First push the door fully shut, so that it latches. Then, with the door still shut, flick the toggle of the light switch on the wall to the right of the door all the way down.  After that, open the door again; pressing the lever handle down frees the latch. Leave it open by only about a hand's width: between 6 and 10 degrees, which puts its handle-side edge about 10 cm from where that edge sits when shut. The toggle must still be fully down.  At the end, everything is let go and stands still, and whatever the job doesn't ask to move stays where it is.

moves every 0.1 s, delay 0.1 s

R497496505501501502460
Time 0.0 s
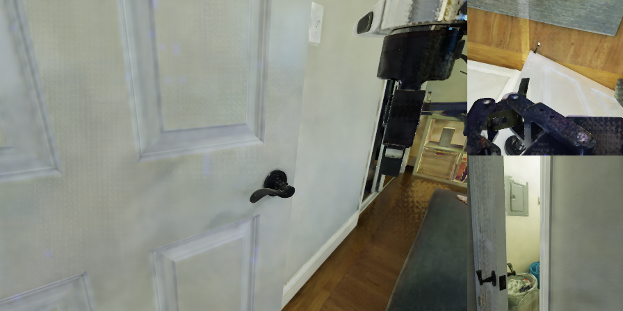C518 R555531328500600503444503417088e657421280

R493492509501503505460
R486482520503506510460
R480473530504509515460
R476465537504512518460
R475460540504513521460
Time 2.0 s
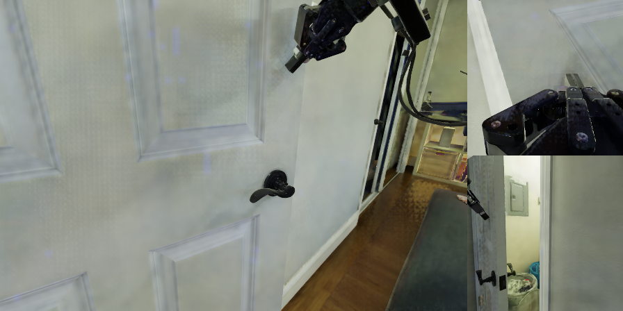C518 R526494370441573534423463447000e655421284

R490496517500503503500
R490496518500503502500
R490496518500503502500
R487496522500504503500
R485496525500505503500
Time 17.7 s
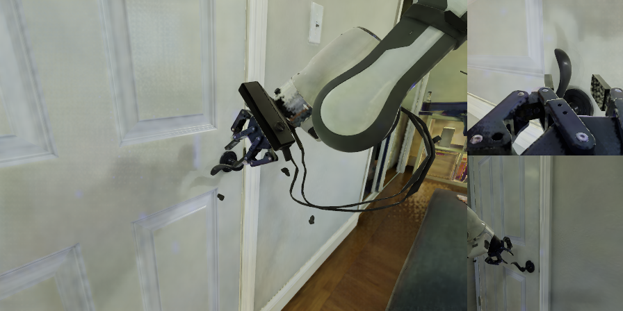C518 R499545384438568538454429554045e615444313

hold
hold
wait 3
R495506504
R490513507
R481524513
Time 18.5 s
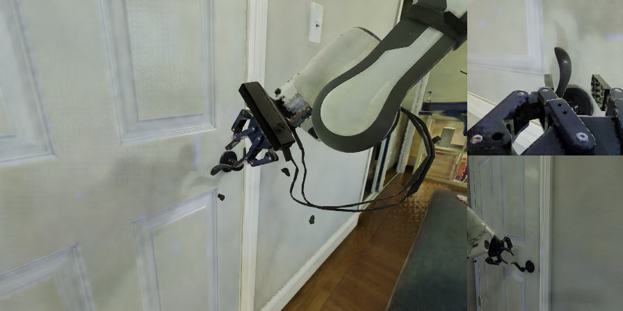C518 R499545384438569538454429554045e614445313

R473534518
R471535519
R472533518
R478523514
R484513511
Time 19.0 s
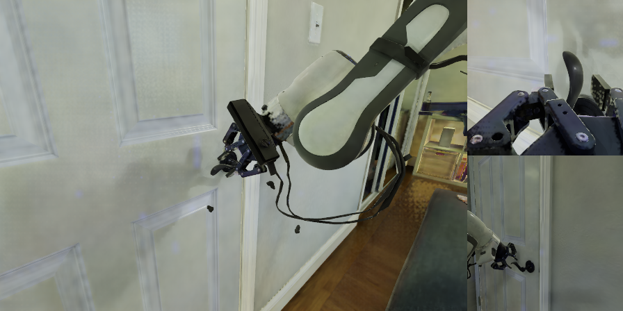C518 R493554388438569538454429554045e609452316

R488507508501499500460
R492504506501499500460
R493504504500499500460
R495505504500499500469
R495514502504493495479
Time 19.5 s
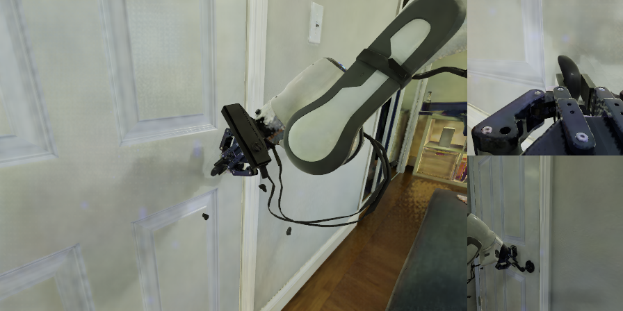C518 R490555390438568538455429554020e606455318

R494521500509487490480
R495532500512480483480
R497541500514475477490
R501547502511472472490
R504550503508472469490
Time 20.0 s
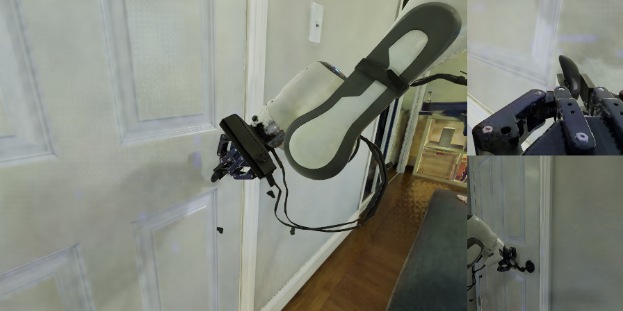C518 R490560390441572536438430536019e605457318

R508547505504473469490
R510544507501475470490
R510536503500481479490
R510529499499487486490
R513525492500491491490
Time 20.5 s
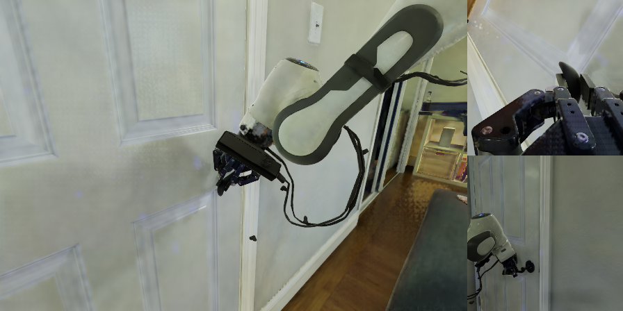C518 R492568391456586527414451516021e605459321

R517524487500492493490
R522524480499493493490
R527524473499493493490
R530520466500495496490
R531517460500498500490
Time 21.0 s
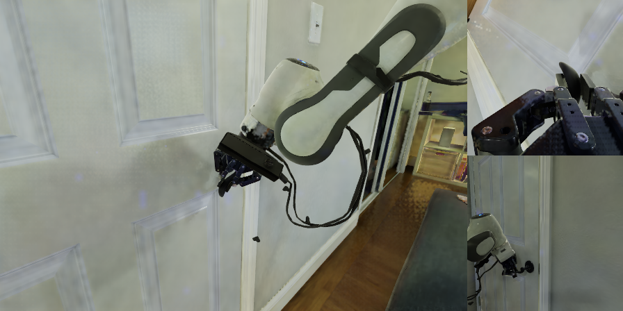C518 R493568390456585527414451515021e606458320

R528508455499505507490
R524500453498512514490
R521489454494519520490
R518480457490524524490
R517477464485526523490
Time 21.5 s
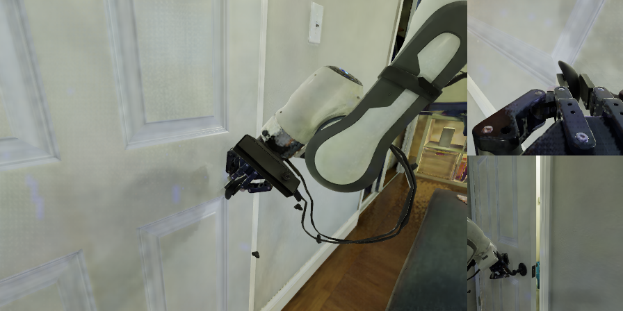C518 R498564381444575535428435525019e607452314

R518476471482525521490
R516482478483520515490
R514487484485515511490
R510494489489510506490
R507498492492506504490
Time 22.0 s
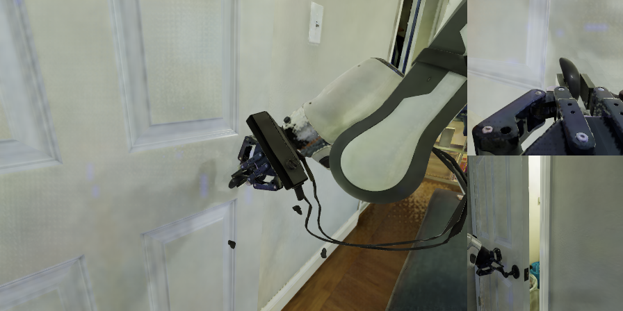C518 R502556374437567540454427551019e609446309

R505501494495503502490
R505502495496502501490
R504503495496502501514
R505502495496502501500
R504503496496501500500
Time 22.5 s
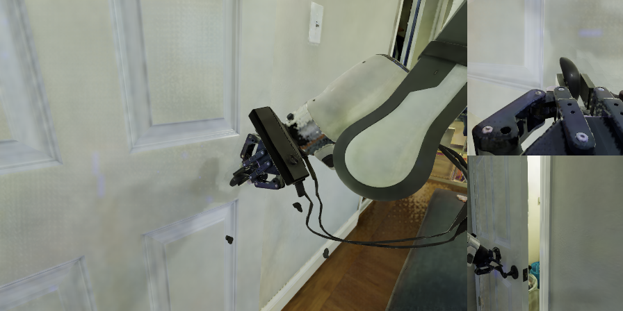C518 R503555373437567539458428555023e611445309

R503501497499500500496
R502499499500499499489
R501498499501498499492
R501499498
hold
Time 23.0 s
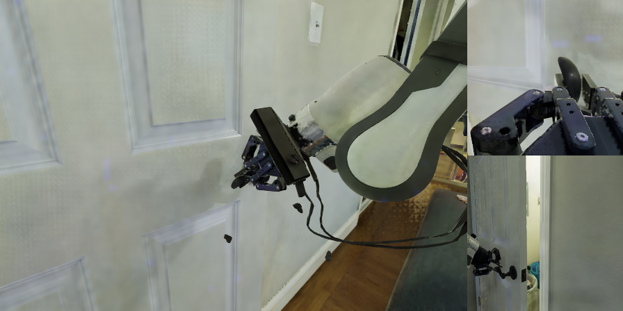C518 R504556372437568539459429558022e611445310

hold
hold
hold
hold
hold
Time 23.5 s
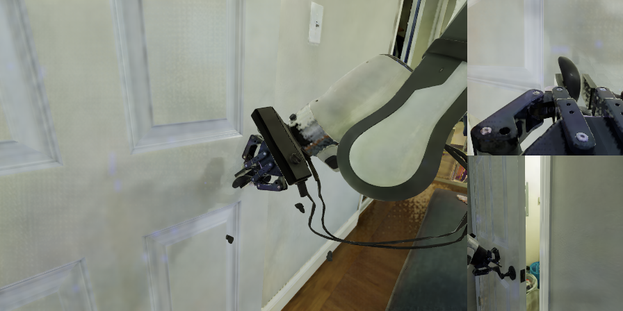C518 R504555372437568538458429557022e612445309

hold
hold
R500500500499500500522
R500500500499500500522
R506494496499500500519
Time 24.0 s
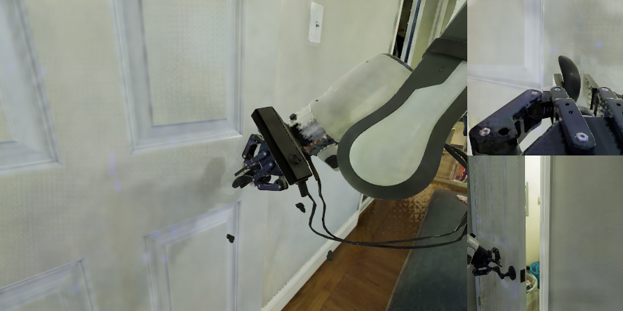C518 R504555372437568538458429556030e612444309

R512487492500500500509
R523474485500501500540
R532463479499501500540
R535453477499501500540
R536447476499501500531
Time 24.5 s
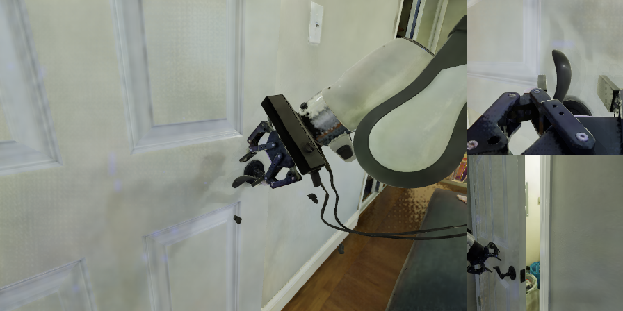C518 R509548370437567538458429556062e617439307

R531455480499501500521
R525465483499501500511
R517481488
R510493492
R504500496
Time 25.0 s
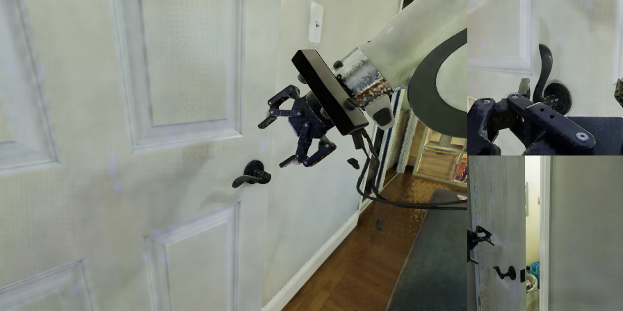C518 R517533364437568538457429556088e631429299

R501502498
R499502499
R498500499
R498500500
R498500501
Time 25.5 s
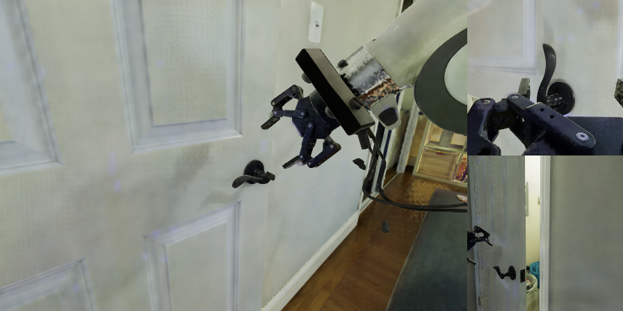C518 R518534363437568538458429557088e632428298

R499499503
R499499503
R499499504
R499499503
R498499502
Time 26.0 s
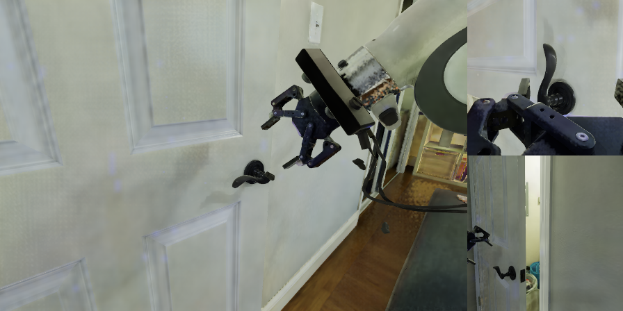C518 R518534363437568538458430557088e632428297

R498499501
R497499501
R498499501
hold
hold
hold
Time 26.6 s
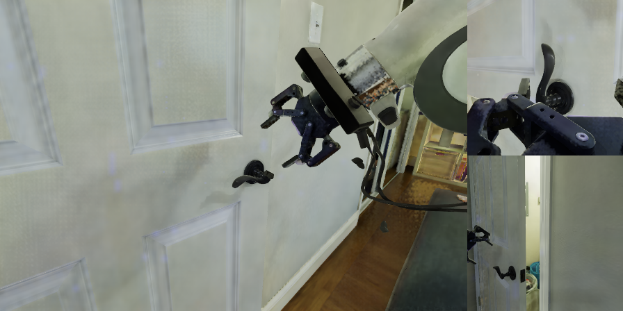C518 R518533363437568538458429557088e632428297

hold
hold
hold
hold
hold
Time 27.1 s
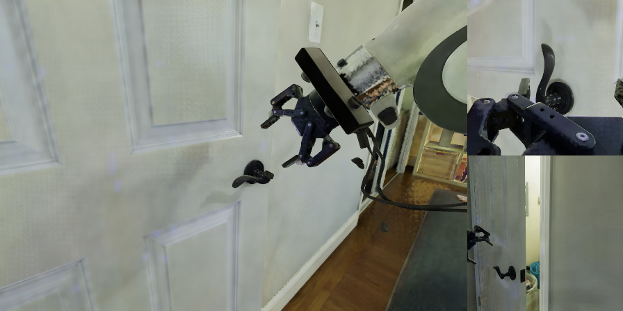C518 R518533363437568538458429557088e632428297

hold
hold
hold
hold
hold
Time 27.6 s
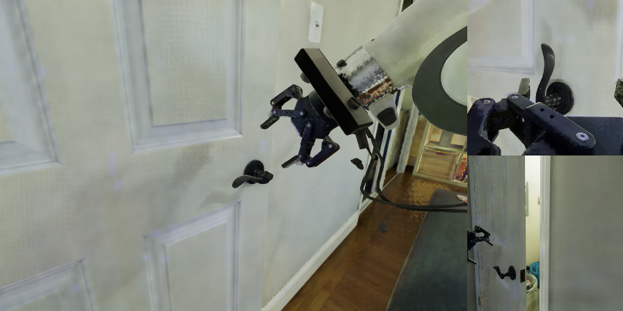C518 R518534364437568538458429557088e631429298

done
